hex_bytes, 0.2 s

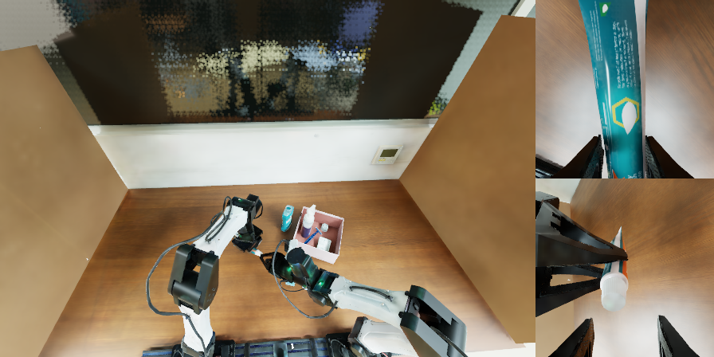R -3 747 314, -72 46 51, 52 85 -4, 38. L -57 766 363, 12 99 -12, 63 1 78, 25. Camera 897, 1 71 70, 100 -1 0

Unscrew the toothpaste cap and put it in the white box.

7FF8138927F480C8939CD7F78068087FD7F3801DA6
